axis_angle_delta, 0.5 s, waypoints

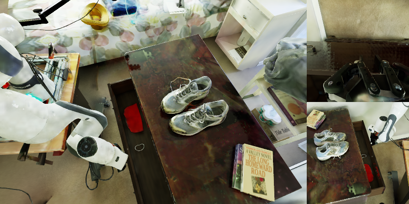R 415 -336 -178, 21 1 -98, -30 95 -6, 33. Camera 568 -474 731, 2 46 -89, 100 -4 -1

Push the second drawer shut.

position: 11.7 3.5 -0.5; rotation: -0.11 -0.99 0.05 19.9; gripper: 3.3
